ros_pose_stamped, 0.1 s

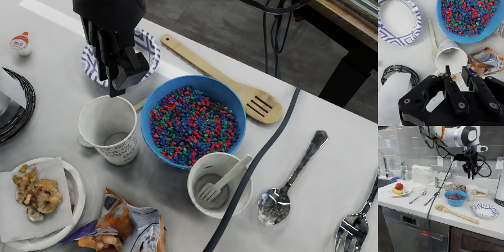R 762 -137 194, 21 -3 -98, 17 99 1, 29. Camera 853 121 559, -30 -34 -89, -75 66 -1
pose: {position: {x: 0.7622, y: -0.1365, z: 0.1940}, orientation: {x: 0.086, y: 0.990, z: -0.003, w: 0.108}}
gripper: {position: 0.0285}

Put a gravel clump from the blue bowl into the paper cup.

pose: {position: {x: 0.7652, y: -0.1374, z: 0.1941}, orientation: {x: 0.086, y: 0.990, z: -0.004, w: 0.110}}
gripper: {position: 0.0283}
